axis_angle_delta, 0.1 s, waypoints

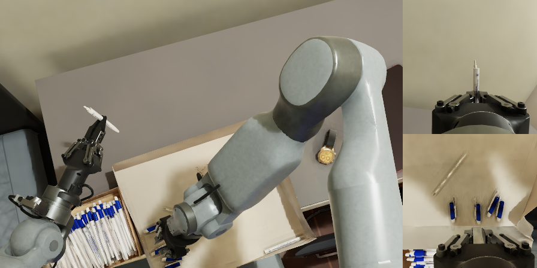R 235 53 61, -4 40 -92, -99 -11 -1, 19. L 519 79 213, 76 -65 -4, -55 -67 50, 9. Camera 152 -24 1248, 25 -8 -96, -32 -95 0

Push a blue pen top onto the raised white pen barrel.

right position: -0.2 0.3 -0.9; rotation: -0.13 -0.19 0.97 0.2; gripper: 1.9
left position: 0.0 0.0 0.0; rotation: 0.80 -0.19 0.56 0.1; gripper: 0.0
